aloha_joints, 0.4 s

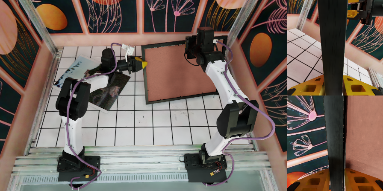R joints 10 96 90 -23 -1 90, 501 -228 300, 86 14 -49, -48 -7 -87, 16. L joints -21 120 77 42 60 -29, 443 -20 225, 16 -99 -1, -86 -14 49, 15. Camera -165 1 948, 50 -1 -87, -2 -100 0
[-0.360, 2.086, 1.347, 0.733, 1.048, -0.504, 0.16, 0.180, 1.668, 1.569, -0.404, -0.014, 1.568, 0.17]

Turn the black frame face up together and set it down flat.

[-0.345, 2.040, 1.409, 0.631, 1.035, -0.291, 0.00, 0.196, 1.569, 1.399, -0.127, -0.010, 1.572, 0.00]
